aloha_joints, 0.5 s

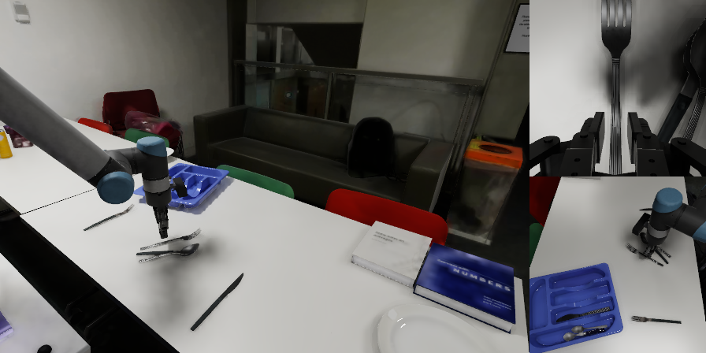R joints -210 -69 122 -142 -90 -1, 491 -125 51, 0 0 -100, -48 -88 0, 19. Camera 10 -835 616, 75 51 -41, 57 -82 3
[-3.657, -1.212, 2.124, -2.482, -1.571, -0.012, 0.22]

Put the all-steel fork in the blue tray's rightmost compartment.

[-3.655, -1.157, 2.138, -2.549, -1.571, -0.010, 0.22]
